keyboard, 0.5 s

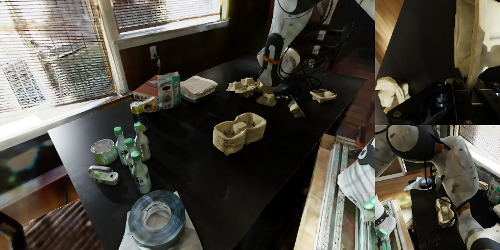R 553 495 863, 63 78 -8, -77 63 11, 5. Camera 540, -2 58 81, 100 4 0

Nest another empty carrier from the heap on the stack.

> a1 r47 x5
